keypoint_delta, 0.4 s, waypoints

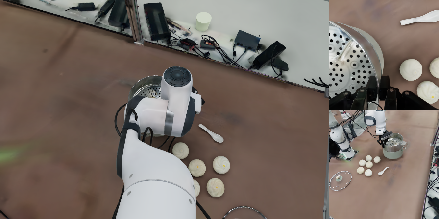R 25 766 247, 0 100 -1, 64 0 -77, 3. Camera 953, -1 93 36, 100 1 0

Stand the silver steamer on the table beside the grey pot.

R500483500503499498497499505
